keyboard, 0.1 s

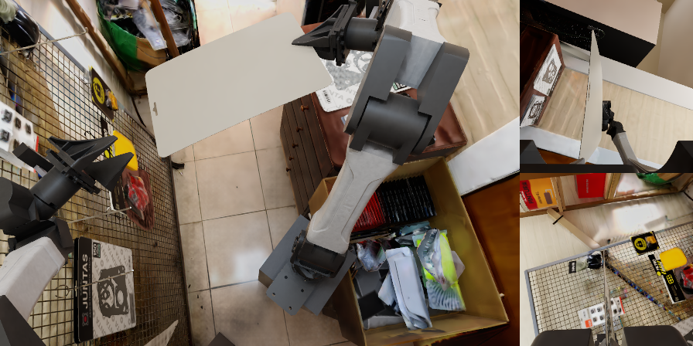R 80 552 452, -87 31 38, 24 94 -24, 2. L -246 567 233, 62 2 79, -25 -94 22, 49. Camera 889, 1 95 32, 100 -1 0

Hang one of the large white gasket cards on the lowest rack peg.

R> x2 L> d11 f7 w12
